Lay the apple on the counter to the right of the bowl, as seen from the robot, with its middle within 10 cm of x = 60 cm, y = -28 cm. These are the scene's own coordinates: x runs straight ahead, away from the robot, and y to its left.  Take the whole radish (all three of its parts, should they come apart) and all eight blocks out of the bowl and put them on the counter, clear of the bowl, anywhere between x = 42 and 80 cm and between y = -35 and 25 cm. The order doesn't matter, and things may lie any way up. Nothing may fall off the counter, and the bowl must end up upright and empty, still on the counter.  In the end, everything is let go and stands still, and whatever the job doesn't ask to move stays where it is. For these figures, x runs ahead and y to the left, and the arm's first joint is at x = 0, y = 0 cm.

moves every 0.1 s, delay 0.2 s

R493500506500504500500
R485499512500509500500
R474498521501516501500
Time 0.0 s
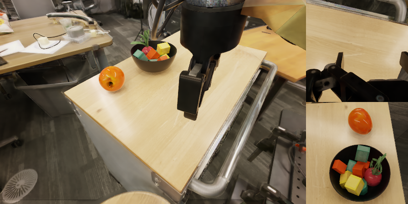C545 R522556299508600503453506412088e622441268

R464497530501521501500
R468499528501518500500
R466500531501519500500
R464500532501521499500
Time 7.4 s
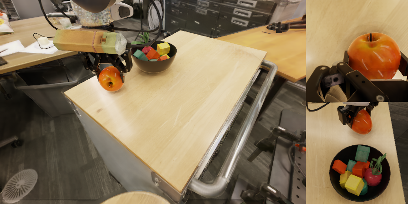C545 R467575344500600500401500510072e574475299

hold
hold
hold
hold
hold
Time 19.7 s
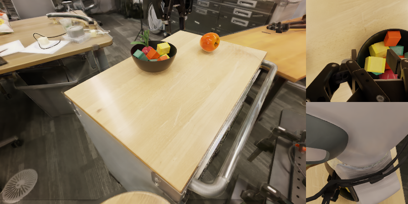C545 R518549377514597479413501450052e594464309

R470511490494502501500
R472510490494502501500
R474510491495502502500
R478508495496503502500
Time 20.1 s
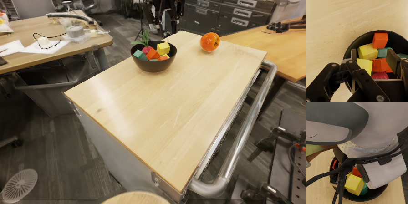C545 R512551373516596476414502449052e590467310

R483509497496503502500
R486511497496503502500
R488513497496503502500
R488514497496503502500
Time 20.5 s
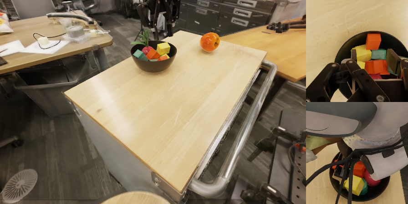C545 R509552371516596475414501449052e588469311

R489515496497503503500
R488513496497503503500
R488511497497503503500
R488509498498503503500
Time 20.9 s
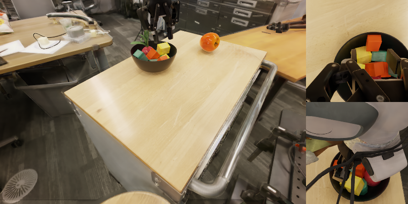C545 R509555371517595474414502449052e588470312

R488508499498503503500
R488508499498503503500
R488508499498503503500
R489507500498503503500
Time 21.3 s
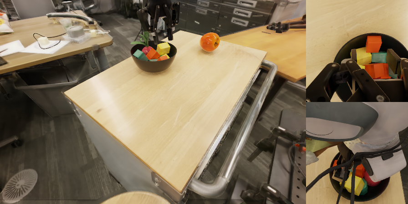C545 R509555370517595474414501449052e587470312

R492505501499502502500
R495502503
R497499503
R498498502
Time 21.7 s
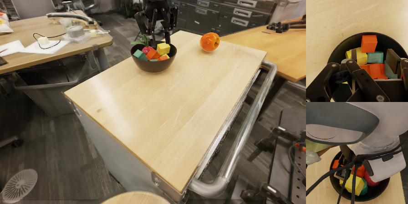C545 R507557369515595472413499451052e587471312

R500498501
hold
hold
hold
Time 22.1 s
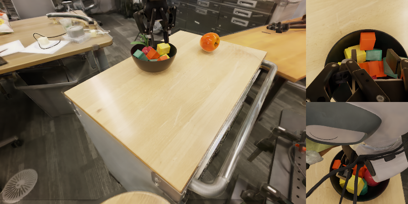C545 R506557370514595472413498451052e587472313

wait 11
R500506499
R499512497
R500519495
R500523495
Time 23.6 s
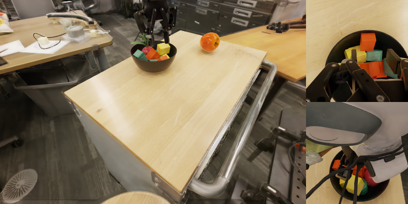C545 R506557370514595472413498451052e587472313

R499519497
R499517497
R500514497
R500513497
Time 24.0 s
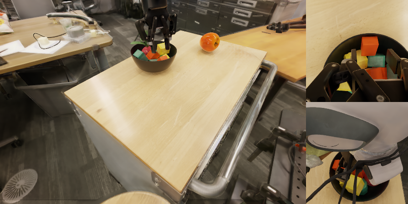C545 R507563368515594470413499451052e586473313

R500511497
R500510497
R501509497
R502508496
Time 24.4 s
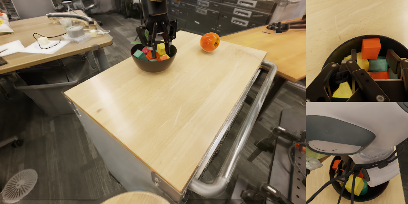C545 R507566367515594470413499451052e586473313

R502507497
R501503497
R501500498
R500498499
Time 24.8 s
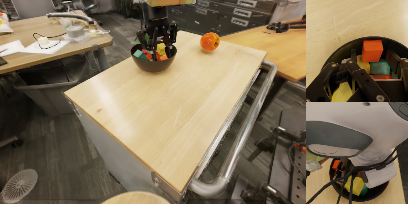C545 R508569367515594470413499451052e586473313

R500498499
R500498499
R501498498
R501498498501500501460
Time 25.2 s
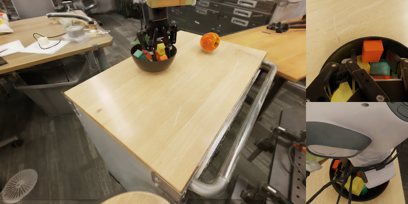C545 R507569367515594471413499452052e587472313

R501499498501500501460
R500500499500500501460
R500501500500499500461
R499501500500499500471
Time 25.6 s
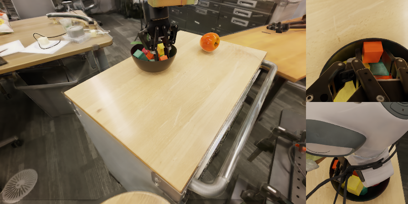C545 R508569366514595472413498452034e588470312

R499501501499499500473
R499501501499499500473
R499501501499499500473
hold
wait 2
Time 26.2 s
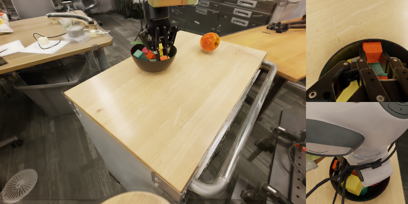C545 R508569366513595472413498451027e588470311

hold
hold
hold
hold
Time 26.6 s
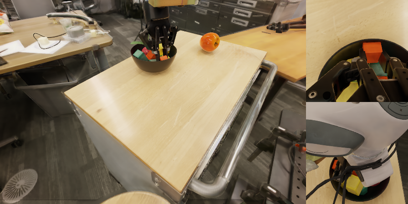C545 R508569366513595472413498451027e588470312

hold
hold
hold
hold
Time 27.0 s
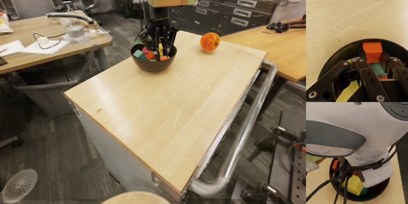C545 R508569366514595471413498451027e587471312

hold
hold
hold
hold
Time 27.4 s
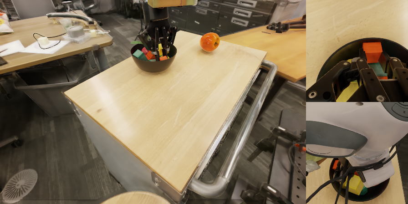C545 R507569366514595471413498451027e587471312

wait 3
R501489500502499502490
R501479500503497503490
R502467497506493508490
R504458493509488513490
R510462481511485516490
R517468467512484517490
R523486456513484517490
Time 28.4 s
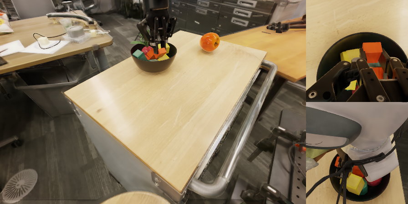C545 R506561368508597477417494444027e590466309

R529500450514484517490
R532515450516484517490
R533525452516484516490
R532532458518484516490
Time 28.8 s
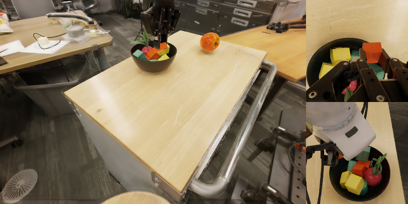C545 R506555360494599489429488431027e601453297

R529535465518485515490
R524526475514489511490
R520523481513491509490
R514519487512492508490
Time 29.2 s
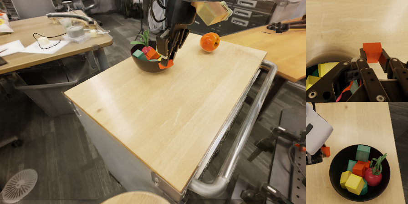C545 R511564350479598503442490419027e609447288

R510516489511492508490
R509515490510493507490
R507513492509494506490
R506512493508494505490
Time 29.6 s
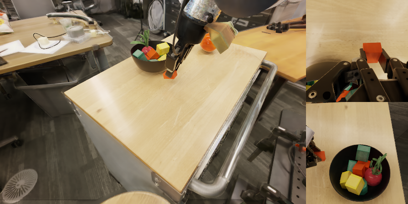C545 R514571348471595511449494414027e610446286

R504509494506495504490
R503509494505496503490
R502509496504497503490
R502510496504498503490
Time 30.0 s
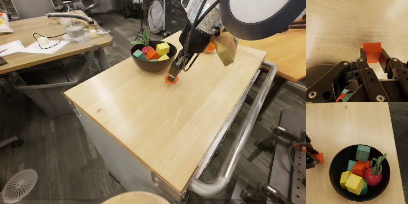C545 R515574347467593515453497412027e610446286

R502511496503498502490
R502508496503498502490
R502505496502498502490
R502502496502499502520
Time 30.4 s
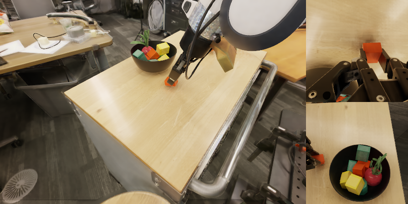C545 R515577347466593516454499411027e609447287

R503501497502499501520
R503500498502499501520
R503500498502499501512
R503500497
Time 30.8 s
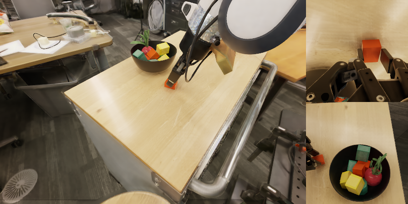C545 R514578346465592516454498411039e608447287

R503500498
R503500499
R502499500
R501498500
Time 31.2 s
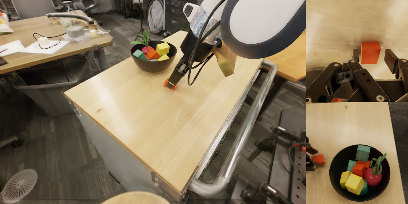C545 R515578346464592517455499411047e608447287

R501498500
R500498500
R500498500
hold
hold
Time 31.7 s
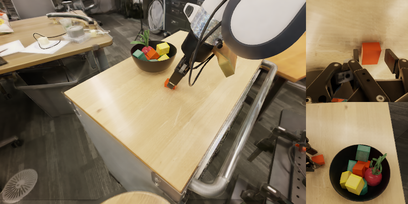C545 R515578346464592518455499411047e608447287

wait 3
R500487501500498498500
R499474503500495497500
R495454511501489494500
R492438520502483491500
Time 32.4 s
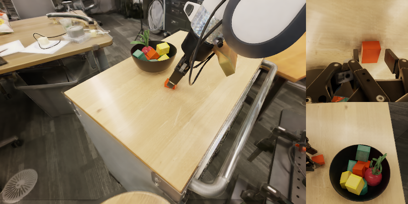C545 R515577346464592518456500410047e609446286

R486434534503479488523
R482438546502477487523
R479455551501479488520
R476472552500481489511
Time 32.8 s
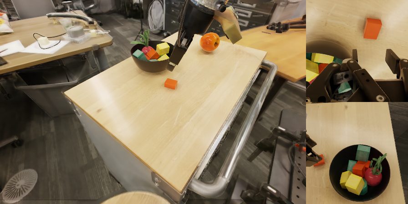C545 R513561350469594514471505404055e614444282

R473487552499483489500
R476500540499488492500
R474503541498488492500
R473503544498487491500
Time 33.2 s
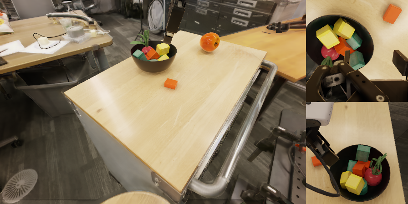C545 R510548362477597511490509401070e613445286

R472500547498486490500
R475500541498489493500
R476503539498490493500
R478505536498491494500
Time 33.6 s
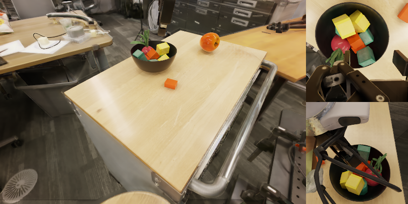C545 R505546372484598508503508400070e606450295

R479505533498491494500
R480505530499492495500
R483506527499494495500
R485507522499495496500
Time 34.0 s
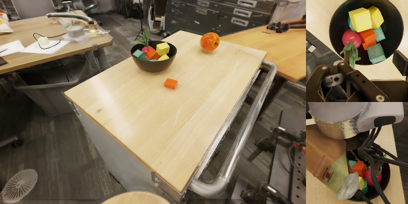C545 R501544380488599505512507401070e600456302

R487510517499496497500
R488514513499497497500
R490516511500498497500
R490518510500498497500
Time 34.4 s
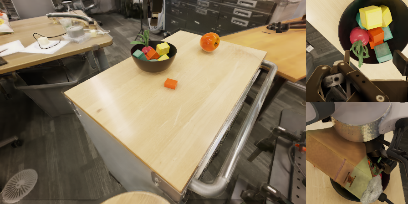C545 R499544384490599504517505402070e597460306

R490517509500498498500
R491514507
R492512506
R492509505
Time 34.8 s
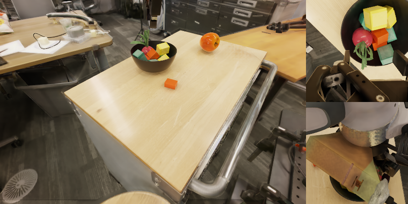C545 R498547386491600503518505402070e595462308

R493508504
R493508504
R493509504
R494509503
